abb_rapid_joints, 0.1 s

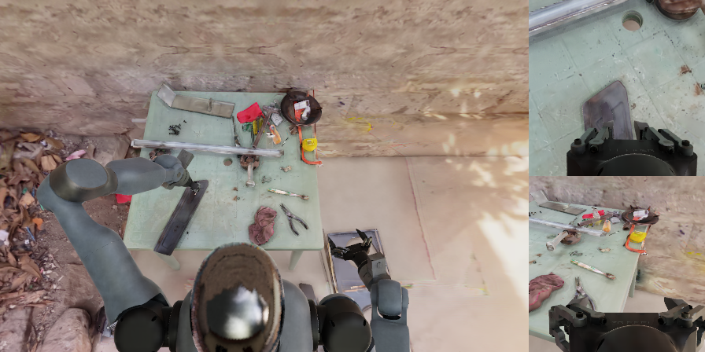R joints -116 72 70 136 25 -29 -31, 305 -328 189, 79 22 -57, 27 -96 1, 103. L joints 129 58 -56 -89 -123 26 -2, 535 226 73, 20 -14 -97, -49 -87 2, 29. Camera -24 -28 1287, 45 -2 -89, -1 -100 2
T_ROB_R: MoveAbsJ [-116.4,71.7,69.9,136.0,24.7,-29.1,-30.8], vmax, fine, tool0;
T_ROB_R: g_MoveTo 103.2;
T_ROB_L: MoveAbsJ [128.7,57.7,-55.6,-88.7,-123.4,26.3,-2.4], vmax, fine, tool0;
T_ROB_L: g_MoveTo 29.0;

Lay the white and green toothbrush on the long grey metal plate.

T_ROB_L: MoveAbsJ [126.3,60.3,-56.1,-94.9,-117.0,22.7,0.1], vmax, fine, tool0;
T_ROB_L: g_MoveTo 29.6;
